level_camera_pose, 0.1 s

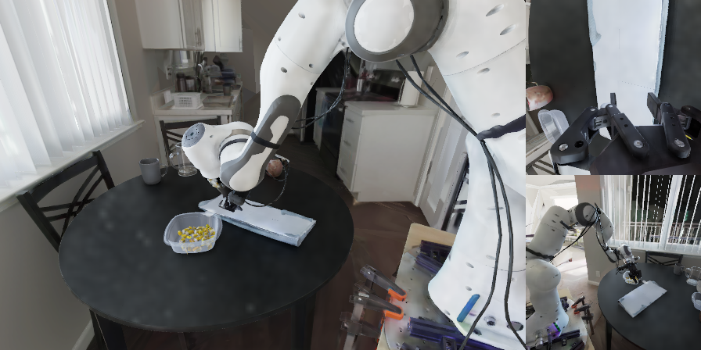R -65 443 764, 29 81 50, -44 58 -69, 48. Camera 544, 0 41 91, 100 -1 0
R484611441529581550456558431048

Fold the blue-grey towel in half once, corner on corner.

R487596440520592533452539421075
